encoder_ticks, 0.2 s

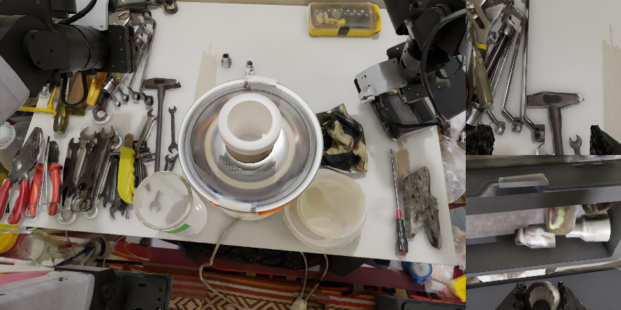R joints 20 121 99 -60 24 -91, 433 -226 86, 26 -34 -90, 93 34 13, 20. L joints 0 86 71 -36 0 0, 406 309 186, 62 -1 -78, 0 -100 0, 56. Camera 86 67 600, 32 7 -94, 9 -100 -4
2275,3420,3178,1360,2321,1012,20,2046,3026,2856,1635,2047,2043,56

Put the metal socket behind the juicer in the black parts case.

2270,3436,3159,1390,2308,1008,14,2046,3026,2856,1635,2047,2043,56
